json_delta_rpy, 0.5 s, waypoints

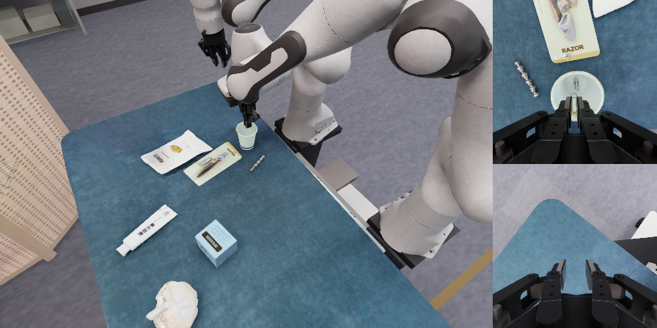R 183 -543 213, -19 -13 -97, -60 80 1, 26. L 212 -296 124, -1 0 -100, -9 -100 0, 7. Camera 581 306 795, -32 -53 -79, -86 52 0

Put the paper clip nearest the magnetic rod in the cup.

{"left": {"position": {"x": -0.7, "y": -4.3, "z": 1.9}, "rotation": {"roll": 0.3, "pitch": -0.3, "yaw": -0.1}, "grip": 0.00}}
